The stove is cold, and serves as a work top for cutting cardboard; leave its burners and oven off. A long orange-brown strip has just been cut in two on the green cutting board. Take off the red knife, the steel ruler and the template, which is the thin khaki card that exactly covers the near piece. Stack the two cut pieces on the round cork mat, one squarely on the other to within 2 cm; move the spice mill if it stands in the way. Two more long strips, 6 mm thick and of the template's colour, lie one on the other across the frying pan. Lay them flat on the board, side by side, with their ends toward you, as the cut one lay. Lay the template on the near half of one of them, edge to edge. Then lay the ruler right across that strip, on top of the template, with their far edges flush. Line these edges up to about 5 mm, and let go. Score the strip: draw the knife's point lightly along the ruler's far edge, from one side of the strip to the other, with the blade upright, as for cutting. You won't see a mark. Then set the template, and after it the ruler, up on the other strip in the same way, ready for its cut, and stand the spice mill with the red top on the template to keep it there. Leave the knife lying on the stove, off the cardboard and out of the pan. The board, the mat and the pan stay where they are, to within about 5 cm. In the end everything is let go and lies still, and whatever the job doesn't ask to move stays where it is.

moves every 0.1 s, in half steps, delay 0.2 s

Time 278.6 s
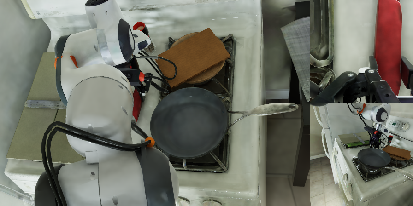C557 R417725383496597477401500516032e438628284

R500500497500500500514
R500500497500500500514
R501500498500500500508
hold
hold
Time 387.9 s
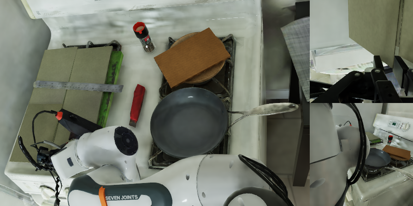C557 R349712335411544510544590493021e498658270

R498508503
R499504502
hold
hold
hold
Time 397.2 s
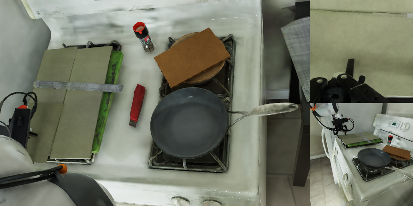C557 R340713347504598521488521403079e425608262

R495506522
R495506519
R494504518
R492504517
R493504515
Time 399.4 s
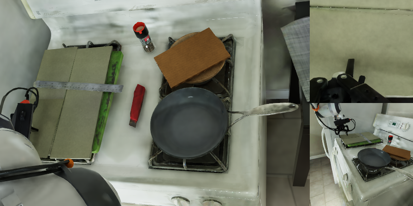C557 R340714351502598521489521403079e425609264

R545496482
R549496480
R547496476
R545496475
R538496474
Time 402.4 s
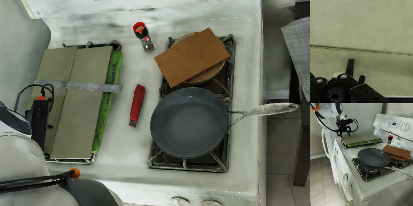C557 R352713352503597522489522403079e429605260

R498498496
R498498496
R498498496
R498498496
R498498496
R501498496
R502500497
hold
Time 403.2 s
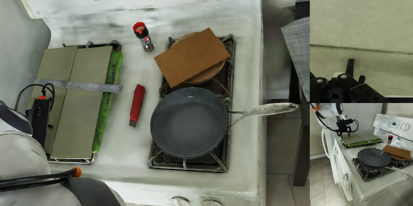C557 R351713352502598521489522403079e429606260

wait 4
R500496497
R498492496
R498478496
R500464497
R513456516500500500495
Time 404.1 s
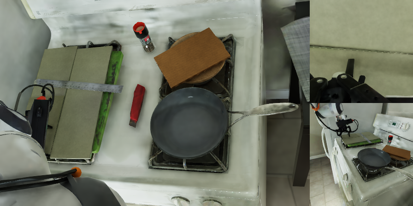C557 R351712351502598520488521403079e430605260

R526450535497500500495
R539460557494500501485
R546472574492500501489
R543486577492500501491
R538498584489500501488
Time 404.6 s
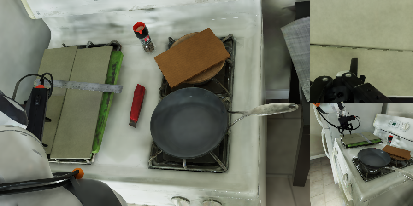C557 R357704359503598518488518402063e431607262

R536504587488500503488
R534504593488500503490
R534504596488500503492
R534502598488500503493
R531504596489500501493
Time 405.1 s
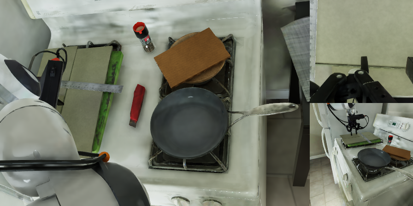C557 R365703372502599511487511401051e434612270

R516506574493500502500
R511506567494500501500
R510504561
R513502561497500498500
R513502558
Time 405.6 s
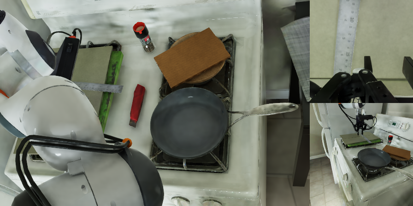C557 R372702384499600504486504401043e435621279

R512502553498500496500
R508504545
R506504541
R506504538
R507502536502500494500
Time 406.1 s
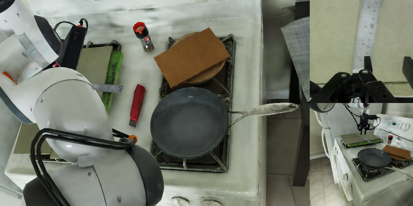C557 R374702390497600500486500401043e433628285

R509502537502500494500
R509502537503500492500
R505504532505500494500e471522510
R503506525505498494500
R500504520505498494500
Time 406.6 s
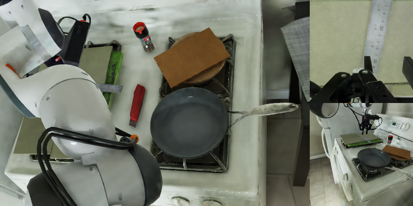C557 R376702393497600498485498401043e432632287

R496500515505500494500
R496500512504500495500
R497500510504500495500
R498500509
R498502506
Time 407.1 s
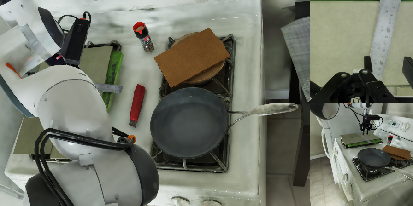C557 R376702395499600500486500401043e430633287

R501502506
hold
hold
hold
hold
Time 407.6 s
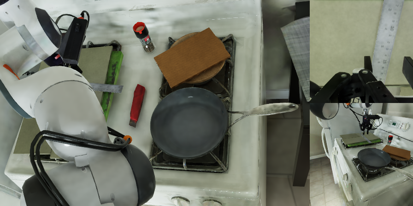C557 R376702396500600501486501401043e428634287

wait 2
R500506497500504500500
R500512497500508500500
R501526496500514500500
R501534496500518500500
R501536496502520501500
R500534497503518502500
R498528499504516501500
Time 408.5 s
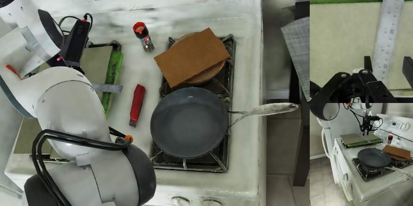C557 R376706395501600499481499402043e429635288

R498526499504514501500
R497518500503512502500
R497518500505510504500
R499518502505508504500
R499518502505508504500
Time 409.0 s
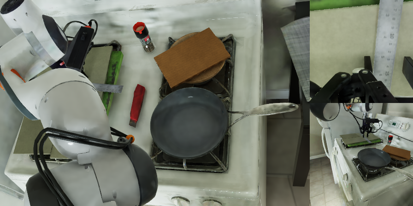C557 R376710395501600499477499403043e429635288

R497516500503506502500
R497512500504506501500
R494508501504506501500
R494506501506506502500
R496506502506506502500
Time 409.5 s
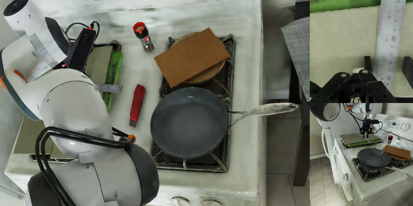C557 R377711395501600499476499403043e430635288

R496506502504506501500
R500506497
R501506496
R501506496
R502506494
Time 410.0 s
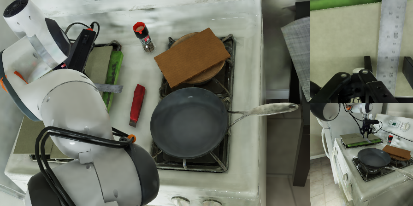C557 R376712396500600501474501403043e430634288

R502506494
R502506494
R502506497
R502506497
R502506497
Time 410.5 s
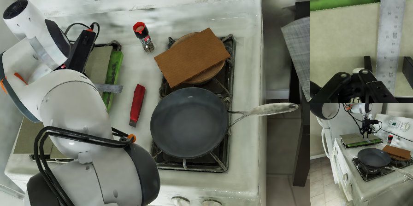C557 R376711395500600502474502404043e430633287

R502506497497500500460
R502504497497500500460
R503506500498500499460
R504504501500500500469
R505504504500500500474
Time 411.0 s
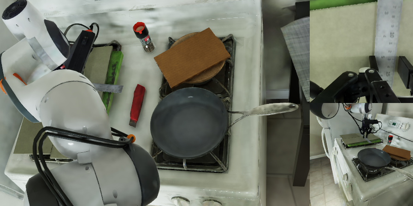C557 R376711394500600501474501403026e430633287

R505504504500500500474
R505504504500500500474
R505504504
R505504504
R505504504
R505504504
R505504504
R505504504
R505504504
R505504504
R505504504
R505504504
R505504504
R505504504
R505504504
R505504504
R505504504
R505504504
R505504504
R505496504
R505488504
R500470500
R494454495500498500490
R473446479500490500490
R456442465500486500490
R453446463500484500490
R454454461498484499490
R460462466498484499490
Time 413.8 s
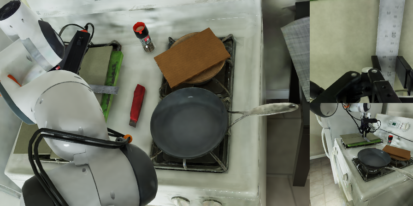C557 R371708392500600502477502403026e429631286

R465468470499486502490
R471470475499486502490
R475470480499486502490
R478468485500488503490
R482468491500490503490
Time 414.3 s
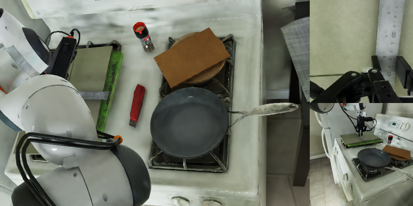C557 R365707386501600501483501401026e428628284

R483468492502490501490
R481468492502490501490
R478468493503488502490
R479468494502488504490
R483468499502490504490
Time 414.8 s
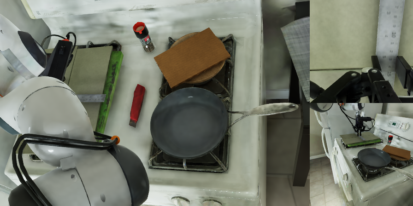C557 R363707383502600500485500401026e428627283

R488468503502492504490
R488468506503492502490
R489468507503492502490
R489468507503492502490
R492470507502494504490
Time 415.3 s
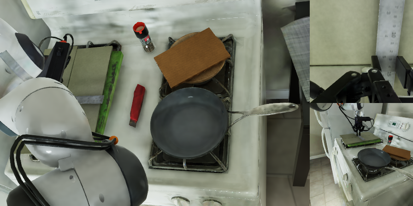C557 R362707383501600500487500401026e427627283

R495478506
R498490503
hold
hold
R501504498
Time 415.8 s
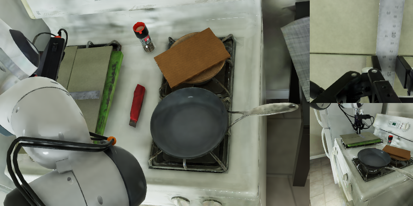C557 R361703384500600503490503401026e427626282

R500504497
hold
R497504500
R496502502
R499502502
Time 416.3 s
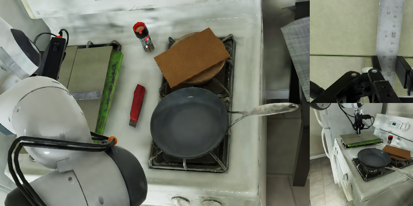C557 R361703383500600501490501401026e427626282

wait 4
R499502502
R500504503
R499512507
R498518509
R499522512
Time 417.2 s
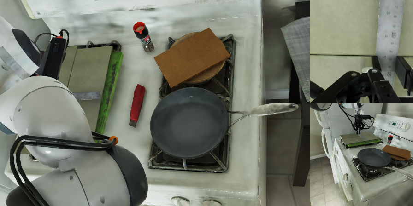C557 R361704383499600501489501401026e427627283

R497524513
R497518513
R498518516
R498516516505500497490
R498516516505500497490
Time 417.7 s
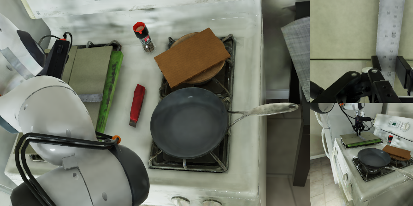C557 R361707384498600499489499401026e427629284

R499516514507500495490
R500514516507500495490
R500512516507500495490
R502508517508500496490
R502506517508500496490
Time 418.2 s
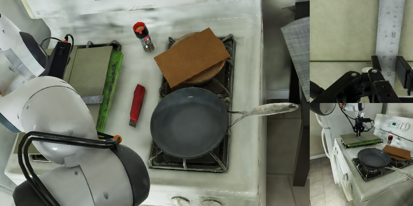C557 R360709383498600498489497401026e427630285

R502504517508500496490
R502504517508500496490
R500504516508500496490
R501504511505500497490
R501502506
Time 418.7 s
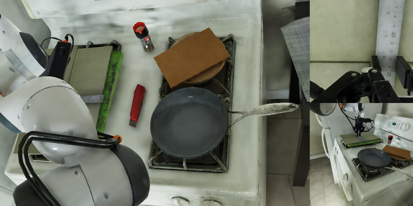C557 R360710385499600500490499401026e427630285

hold
hold
hold
hold
R501500498500502500516
R501500498500502500516
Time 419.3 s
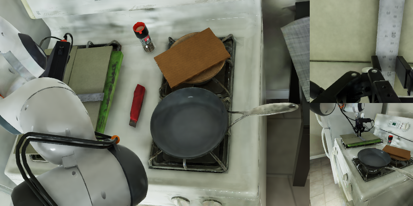C557 R360710386500600501490501401026e426630285

R501500498500502500516
R501500498500500500510
hold
hold
hold
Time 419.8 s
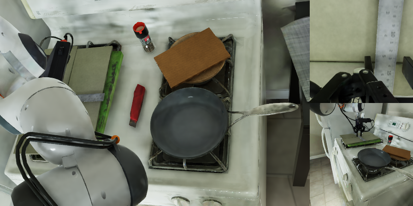C557 R360710386500600501489501401042e426630285

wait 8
R500496497
R500492497
R500478497
R500464497
R501436496
R499414494
R502388491
R500372490494500501500
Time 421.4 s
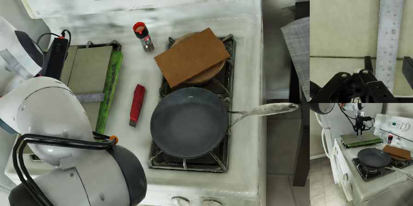C557 R361704387500600504489504401043e426629284

R509384495496508505500
R519404502498514509500
R539446513500526513507
R556480519502538514507
R569502526504546518510
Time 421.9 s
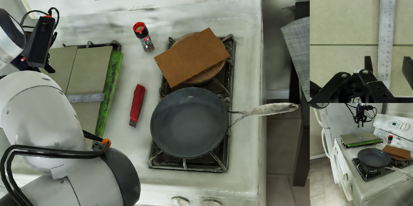C557 R364684389500600508482508402044e427625281

R572512529508550519505
R574514525509550517508
R574512523510552516500
R574510520510552516508
R574510520510552516500
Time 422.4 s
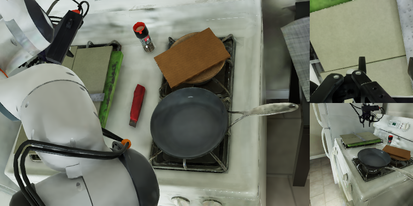C557 R379685398493598516453511412059e435621279

R574510520510552516508
R574510523510552516500
R571508523510552516507
R570508525512552517500
R571508526512552517506
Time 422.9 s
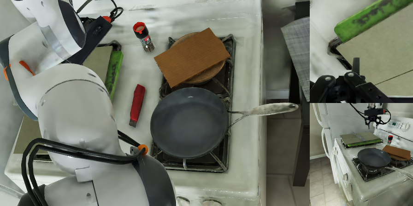C557 R396687407491595529425513436070e441616275

R571508526512552517500
R571508526512552517500
R570508527512552517500
R567508528512550517500
R560508524510546516500
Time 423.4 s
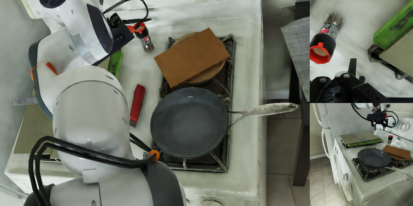C557 R410688414494591540408510461075e444615273

R546506519507536513500
R537506514507530511500
R529504512505526509500e490498500
R524504511505522507500
R518504509502520507500
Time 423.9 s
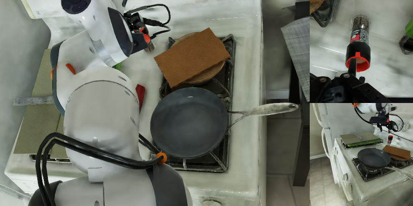C557 R421690419497588547401505484075e445615273

R511502506502516507500
R505502504501512506500
R503502502501512506500
R505504504501512506500
R506504505501512506500
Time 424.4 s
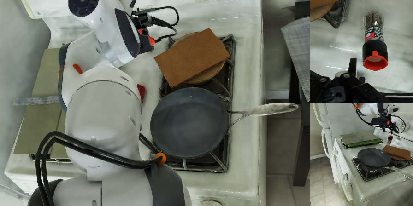C557 R425690421499587550400503493075e445615273

R502504504501510506500
R499504502499508504500
R493506499
R490506500
R490504500
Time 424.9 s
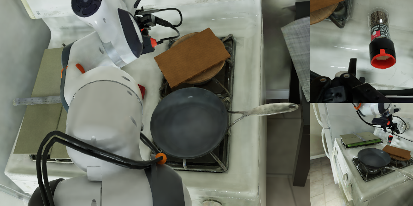C557 R427690421500586551400501498075e445615273

R490504500
R493504499
R494502501
hold
hold
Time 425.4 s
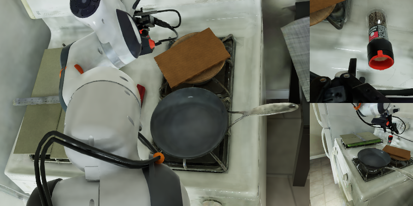C557 R426690421500586551400501499075e444615273

hold
hold
R501508506
R500516513
R500536526
R500550536
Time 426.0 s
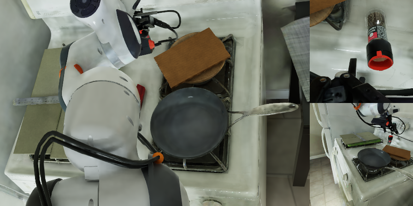C557 R426691421500586550400500500075e444616274

R499548537
R499546540
R501538541
R502532540
R503526535505498497500
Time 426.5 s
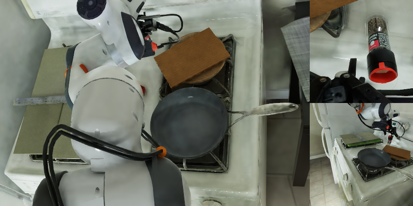C557 R426698424499587549400499500075e444620278

R502522532505498497500
R504518531505498497500
R502518530505498497500
R503516528505498497500
R505514527505498497500
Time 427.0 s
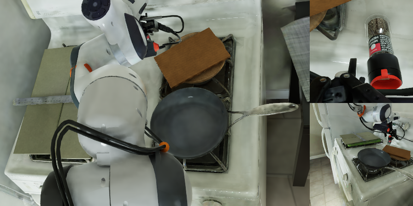C557 R426702427499587549400499500075e444624281

R505514527505498497500
R504510524505498497500
R504508521
R504506518505498497460
R505504517505498497460
